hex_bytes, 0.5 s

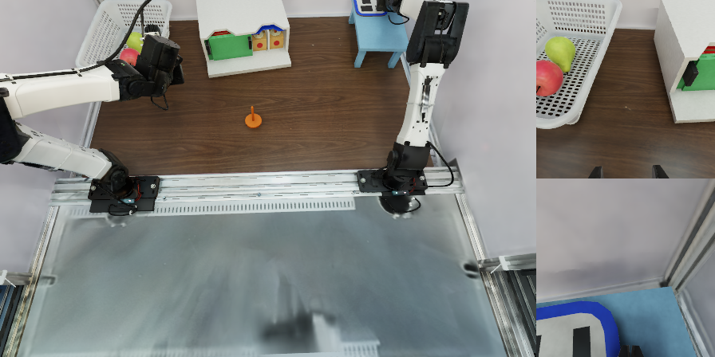R 437 633 973, 15 55 83, 99 -2 -16, 0. L -296 575 600, -15 51 85, 99 2 16, 30. Camera 746, 0 92 39, 100 0 0

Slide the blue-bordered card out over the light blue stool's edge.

7F37497E57EC8097FDFFF800800800800800800A8F
